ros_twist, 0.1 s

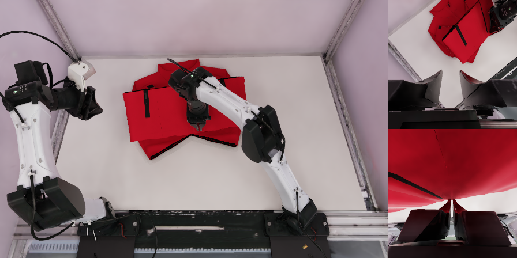R 329 4 97, 17 -8 -98, -2 -100 8, 0. L 305 326 272, 59 -48 -65, -62 -78 2, 42. Camera -170 -1 954, 49 3 -87, 0 -100 -3

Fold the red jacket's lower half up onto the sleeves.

right_twist: {linear: {x: 0.000, y: -0.005, z: -0.006}, angular: {x: -0.02, y: -0.01, z: -0.03}}
right_gripper: {position: 0.000}
left_twist: {linear: {x: 0.000, y: 0.000, z: 0.000}, angular: {x: 0.00, y: 0.00, z: 0.00}}
left_gripper: {position: 0.042}
